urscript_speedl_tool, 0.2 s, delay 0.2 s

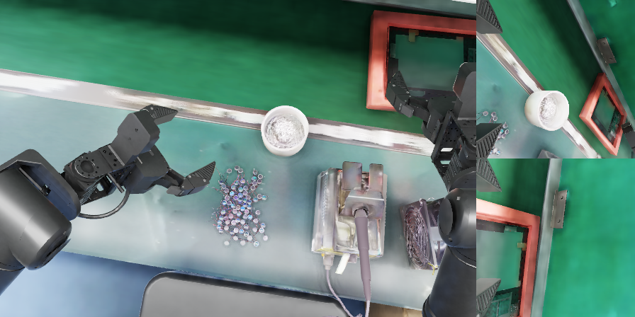R 340 791 333, 2 60 80, 100 -2 0, 108. L -71 809 216, 58 68 46, 59 5 -80, 108. Camera 924, 0 98 21, 100 0 0

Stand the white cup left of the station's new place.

speedl(in_tool([0.000, 0.000, 0.000, 0.00, 0.00, 0.00]), a=5) # right
rq_move(0) # right
speedl(in_tool([0.063, 0.018, 0.081, -0.49, -0.08, 0.47]), a=5) # left
rq_move(0) # left
